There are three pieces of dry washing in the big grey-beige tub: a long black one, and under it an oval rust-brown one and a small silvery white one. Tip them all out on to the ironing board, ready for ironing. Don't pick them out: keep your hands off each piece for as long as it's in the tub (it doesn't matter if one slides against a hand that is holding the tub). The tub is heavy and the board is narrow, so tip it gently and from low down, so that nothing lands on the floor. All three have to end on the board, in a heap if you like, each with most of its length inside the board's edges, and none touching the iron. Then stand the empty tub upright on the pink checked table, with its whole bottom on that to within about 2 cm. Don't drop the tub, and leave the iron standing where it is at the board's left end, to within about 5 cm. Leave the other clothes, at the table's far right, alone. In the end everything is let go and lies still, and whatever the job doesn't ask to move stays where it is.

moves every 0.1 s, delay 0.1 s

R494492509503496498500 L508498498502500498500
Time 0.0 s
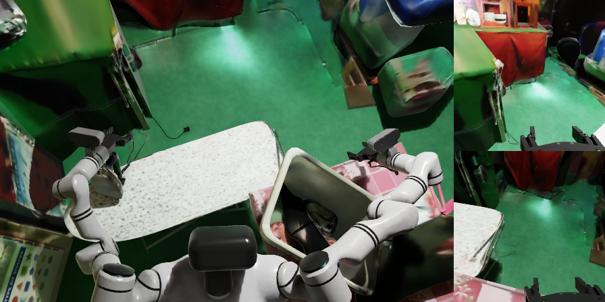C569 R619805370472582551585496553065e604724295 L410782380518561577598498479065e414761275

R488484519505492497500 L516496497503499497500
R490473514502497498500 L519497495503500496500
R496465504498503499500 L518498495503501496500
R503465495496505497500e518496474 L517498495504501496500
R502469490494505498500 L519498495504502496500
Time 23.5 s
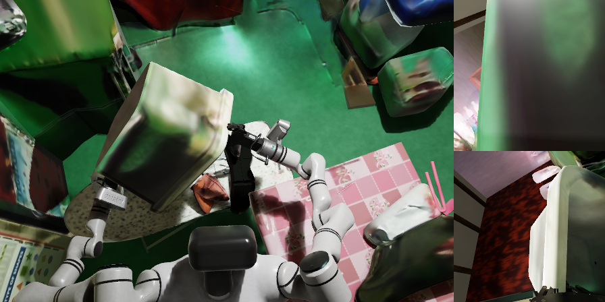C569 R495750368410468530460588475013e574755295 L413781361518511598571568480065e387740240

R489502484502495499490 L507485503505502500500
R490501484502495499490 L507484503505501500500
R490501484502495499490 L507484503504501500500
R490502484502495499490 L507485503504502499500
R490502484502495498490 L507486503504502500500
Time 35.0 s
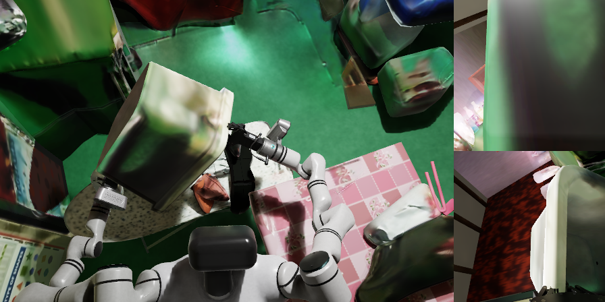C569 R495749368410468530460588475012e575756295 L413781362518511598571567480065e387741240

R489504483502494498490 L507484503504502500500
R489504484502495498490 L507484503505502500500
R489503484502495498490 L507484503505502500500
R489504484502495498490 L508484503505502500500
R490504484502495498490 L508485502504502500500
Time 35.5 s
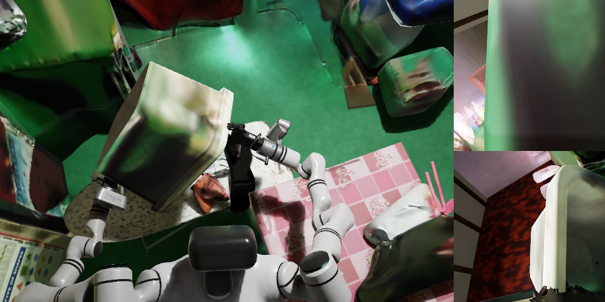C569 R495749368410468530460588475012e575755295 L413781362518511598571567480065e387741240

R490504483502495498490 L508485502504502500500
R491498483502495497490 L510485502504501497500
R492491483501496496490 L512486501504501494500
R491481483501497495490 L518491499503501489500
R489475483502497493490 L521496498502501485500
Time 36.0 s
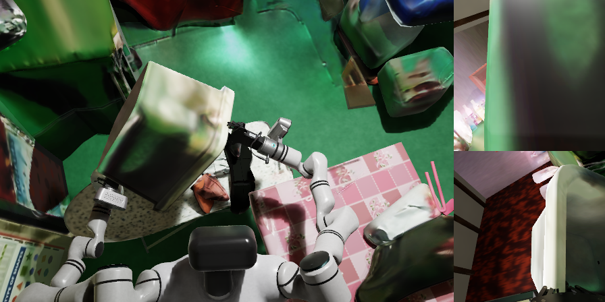C569 R495745368410470530461588474011e579755293 L415781361518510598575563480065e388742240

R486474483503497491491 L523498498502500483500
R485475483503497490492 L522496499503500483500
R484476483502496487492 L524497499503501482500
R483477483502495484492 L525498499503501482500
R481477482503494482492 L526499499504501482500e516519504
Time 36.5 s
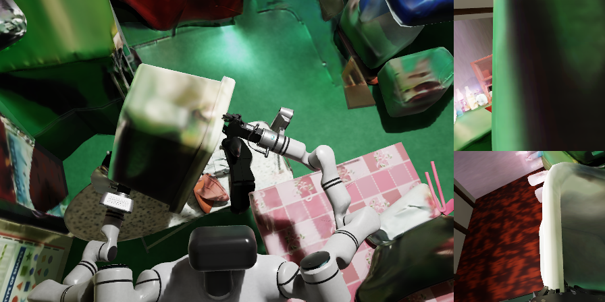C569 R491730366406484531475593473009e591746293 L424788359520507598590538479065e392748242

R480477480503493481492 L526499499504501482500
R478480479502493481492 L527500498503501483500
R477481480502493481492 L527500499503501482500
R478484481501494482492 L527500498503501482500
R478485482501495482492 L528500498503502483500
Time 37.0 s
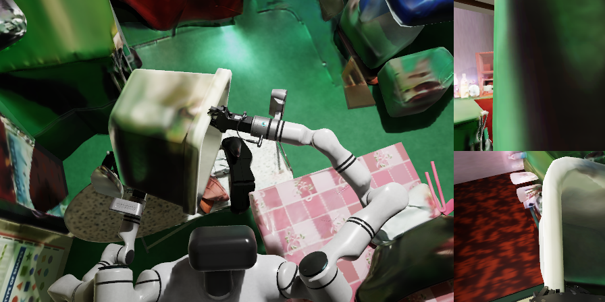C569 R483718362404512526504596473009e598717303 L437793357522499598597509478065e400757245

R478489483500495482492 L528500497502502483500
R478489485500496482492 L529500496501501483500
R479492488500497483492 L529499495501501483500e525515499
R480493489500497483492 L529499494501501483500e526514498
R481495492498498483492 L530500492500500484500
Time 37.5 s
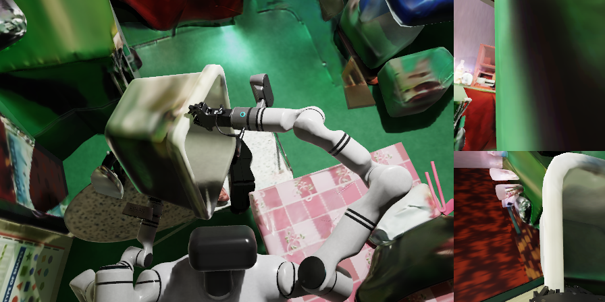C569 R473711358410539522532591472009e588689308 L451797355524492597595480475065e410764247

R480495493498498483492 L533502490498499485500
R483496494499498486492 L528503491498500488500
R488492494499498490492 L523508491498500490500
R493489497499499492492 L522514491498500492500
R499486498500500493492 L521516491499500493500
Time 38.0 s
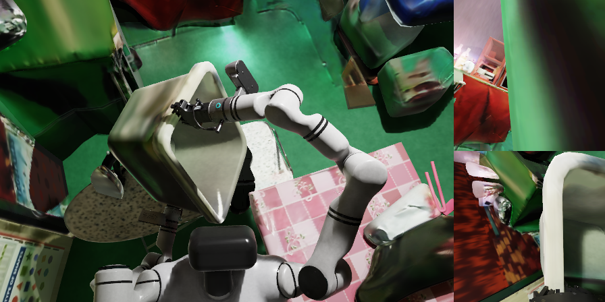C569 R466707356421559519552580469009e571675310 L465800351521490597588460476065e422769247

R504486497500500494492 L515517493499500495500
R518488495500500495492 L508517496499501497500
R529490494500500496492 L503516498498501498500
R531490495 L500513499
R533494495500502499493 L497509501498501500500
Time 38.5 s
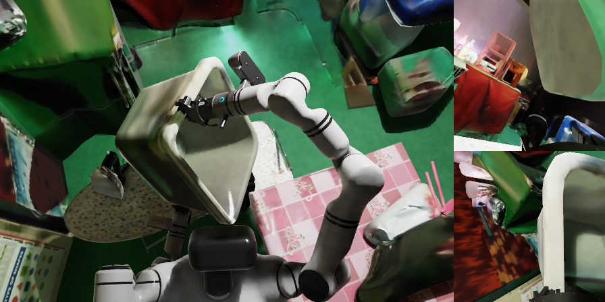C569 R473700354426565518558575469009e569670307 L469810348521491597585453477065e431771251

R536499494500502498493 L495505503
R539502494499502498493 L491506503498501500500
R539504494500503498493 L489503503
R538506493500503498493 L488500504
R538507493500503498493 L488500504
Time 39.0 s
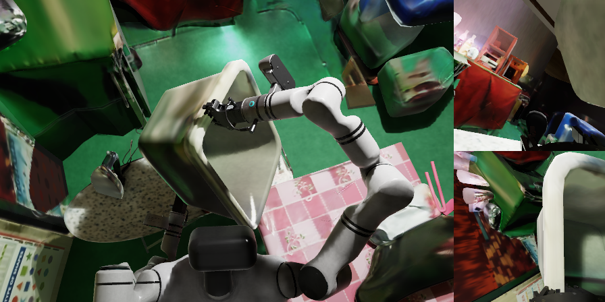C569 R490699350428567520559574467009e581669300 L466812349523494597585452477065e429771252

R539507494500503498493 L488497505
R539508493500503498493 L487494506e481495503
R538509492500503499493 L485494506e480495503
R537510491499503499493 L485493506
R537510491499504498493 L486492506
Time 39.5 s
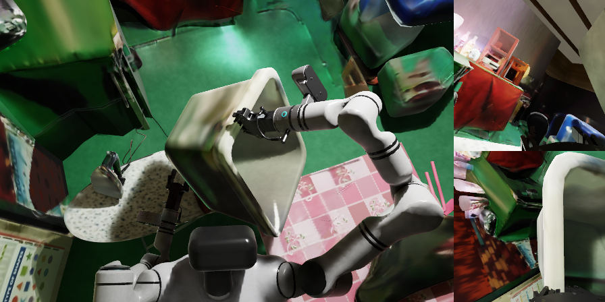C569 R508702346430568523559573464009e594670290 L460809352523494597585452477065e423769253

R537509490499504498493 L484492506
R537510488499504498493 L483491506
R537511487499504498493 L483489506
R536511487499504498493 L483489506
R536511486499505499493 L483490506501499501500
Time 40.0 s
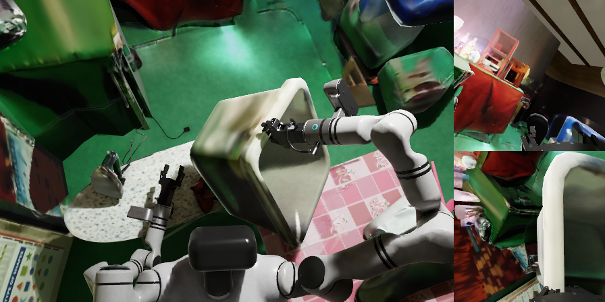C569 R525705342433569527558572461009e601668276 L454804355523494597584452477065e415766252

R535512484498505499493 L484489506
R535511485498505499493 L485487507
R536512484498505498493 L484488506
R535513482497505498493 L484489506501499501500
R533513480496504499493 L485489506
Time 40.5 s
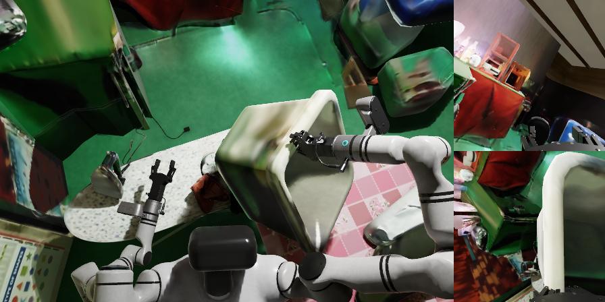C569 R542709336436570532557571458009e600663259 L447798357522492597585453477065e408763252

R531512479497504499493 L487489506
R531512478497504499493 L488488505501499500500
R530512478497504499493 L488489505
R528512476497504500493 L489491505
R527511475497504500493 L489491504501500500500
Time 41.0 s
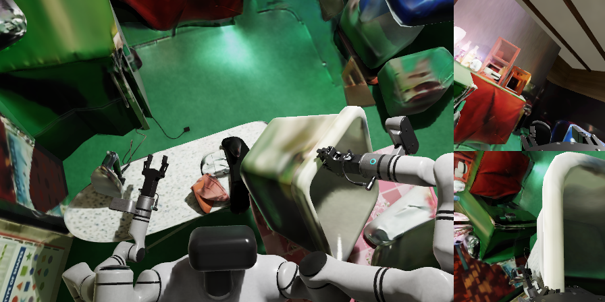C569 R559714328440572535556569454009e593657249 L441792360521491597585453477065e404760252

R525511475496503500493 L490491504
R524512474496503500493 L492492504
R524513473497503501493e487491501 L494494503e498499497
R523512472497503501493e487491504 L495495502501499500500e499500496
R523513471496504501493 L497498500
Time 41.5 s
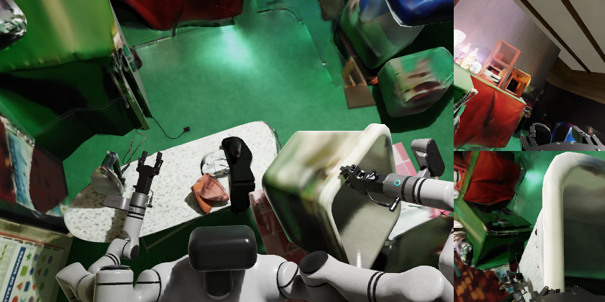C569 R574720318444574537555567450009e588654246 L437788361521490597585453476065e401758252

R521515469496502501493
R518513470497502501493
R515514469497502502493e494494513
R513514468497502502493e493493524
R513515467496504503493
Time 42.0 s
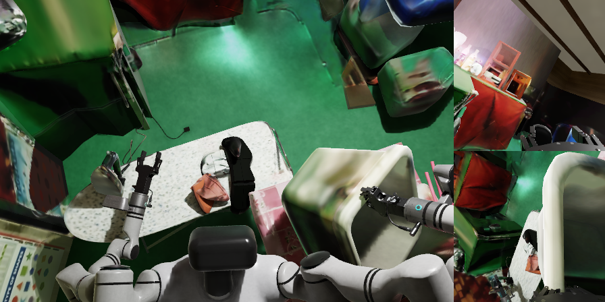C569 R588727306449577539556564447009e586653249 L437788361521489597585453477065e401758251

R511516465495503503493
R507516464496503503493
R505515464497502503493
R501518467496503503493
R497521469496503503493
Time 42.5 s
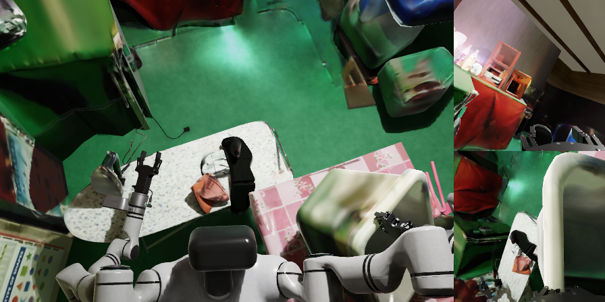C569 R597735292453580538557560444009e586652260 L437788361520489597585453477065e401758251

R488514484496502502493
R482507498496502502493
R471504510496500499493
R466508514494500496493e462486524
R469507511494499496493e464489526
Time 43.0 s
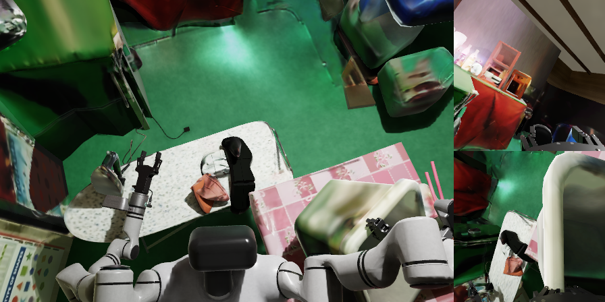C569 R592743291458584534559554440009e581650264 L437788361520489597585453477065e401758251

R471508510493502496493
R469509510492501495493
R465508514493500495493
R467510514493501494493
R469513512493501494493
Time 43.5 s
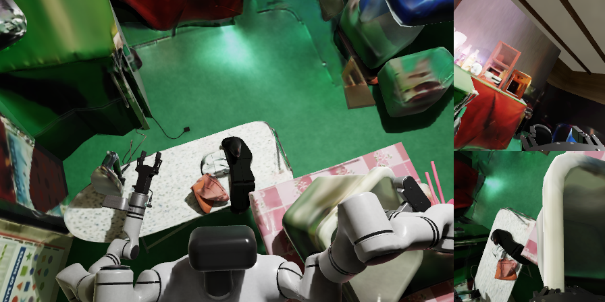C569 R578747301468591526564541435009e559647273 L437788361520489597585453477065e401758251

R470513512492500494493
R471514512492500493493
R472516510492500492493
R474517509492501492493
R476519509492501493493
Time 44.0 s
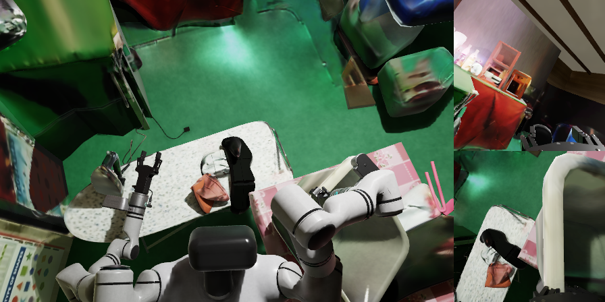C569 R564754311482597517569525432009e535652279 L437788361520489597585453477065e401758251

R477521508492501493493e463523508
R483518504493501494493e472520505
R487515501494501495507
R490513501494501496500
R491512499495501496500
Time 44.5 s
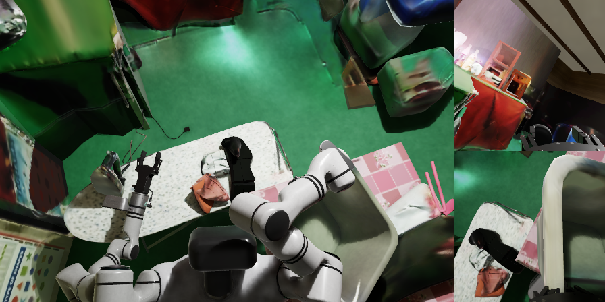C569 R553762318493599509571511431009e518662282 L437788361520489597585453477065e401758251

R493510496495502497500
R496506493496502498500
R498506493496501499500
R498506493496501499500
R498506493496502499500
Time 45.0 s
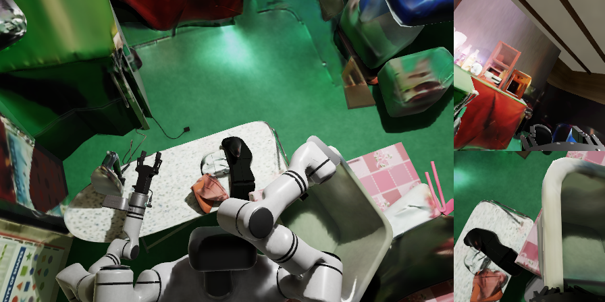C569 R550766320499600506572505431009e512668282 L437788361520489597585453477065e401758251

R499505492496502499500
R499505491496502499500
R500504491496502499500
R501503491496502500500
R501503491496502500500
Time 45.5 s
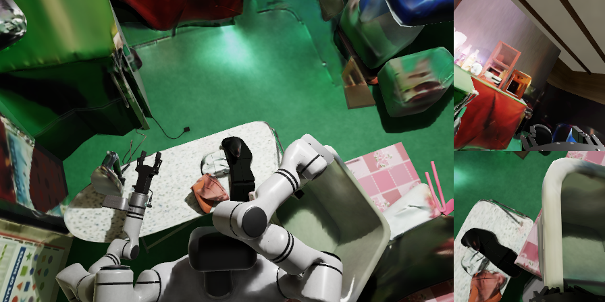C569 R548768321501600505572503431009e510671283 L437788361520489597585453477065e401758251

R501503490496502500500
R502502490497502500500
R503501489497502500500
R503501489497502500500
R503501489497502500500
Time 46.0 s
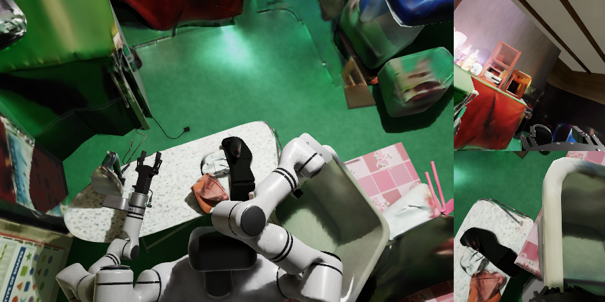C569 R547769322502600504572502431009e510672283 L437788361520489597585453477065e401758251

R503501489497502500500
R503500492498502500500
R502500495
R501500497
hold
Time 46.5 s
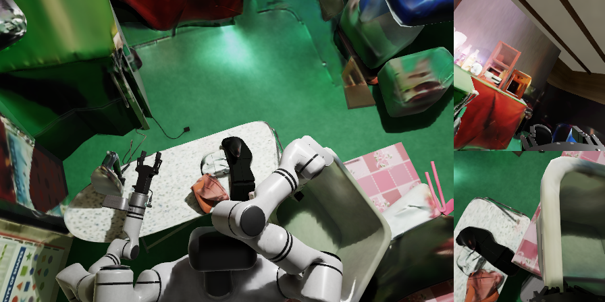C569 R548769320502600502571500430009e510672283 L437788361520489597585453477065e401758251

hold
hold
R500500500499500500514
R500500500499500500505
R501498501500500500540
R499496502501500500540
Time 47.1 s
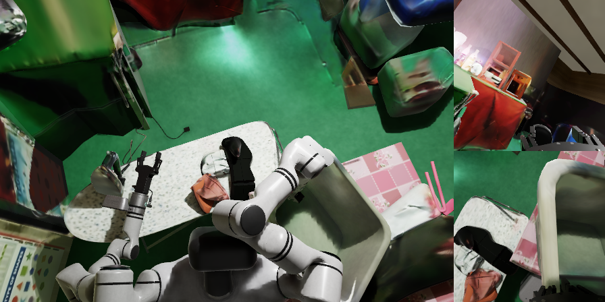C569 R548769319502600501571499429018e510672284 L437788361520489597585453477065e401758251

R498485500501499500538
R496475499500499501519
R495466500500499501507
R495463499
R496466500
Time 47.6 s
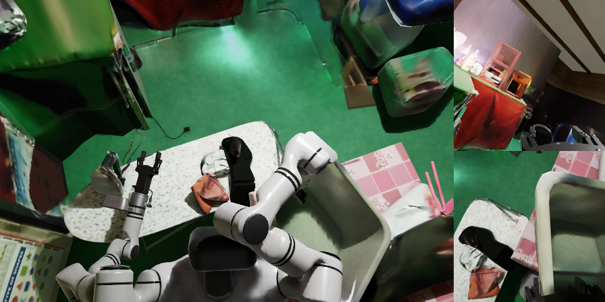C569 R548760318502600501570499429064e511668280 L437788361520489597585453477065e401758251

R496471500
R497484500e505490491
R498494501e504494494
R498499501
R498499502
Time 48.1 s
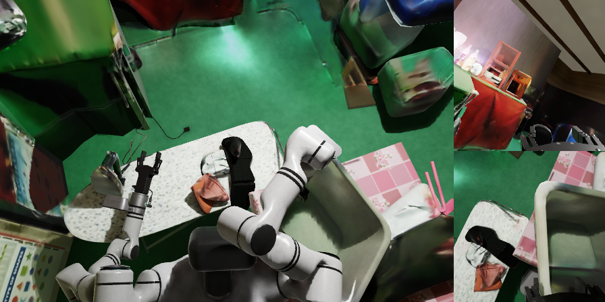C569 R547749317502600501571499429064e513664276 L437788361520489597585453477065e401758251

R498500502
R498500501
hold
hold
hold
hold
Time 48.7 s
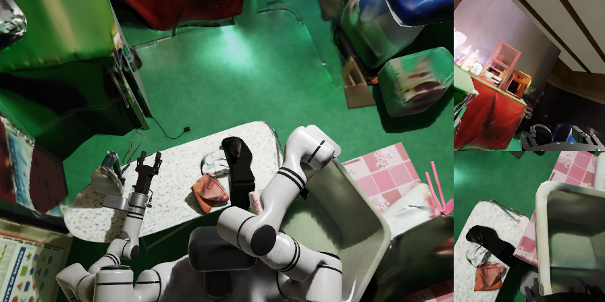C569 R547749318502600501571499430064e513664276 L437788361520489597585453477065e401758251

hold
hold
hold
hold
hold
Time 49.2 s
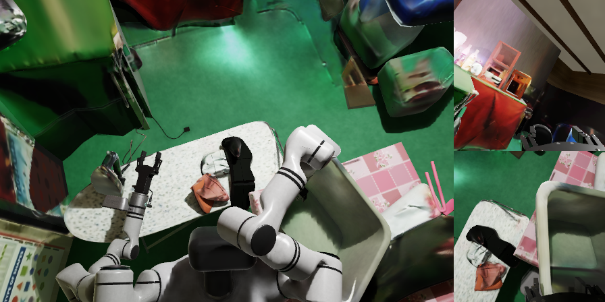C569 R547749318501600501571500430064e513664275 L437788361520489597585453477065e401758251

hold
hold
hold
hold
hold
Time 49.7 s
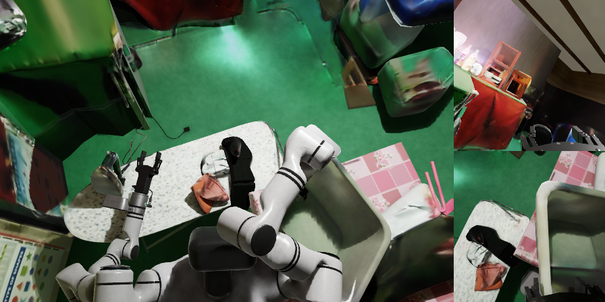C569 R547749318501600501571500430064e513664275 L437788361520489597585453477065e401758251

done
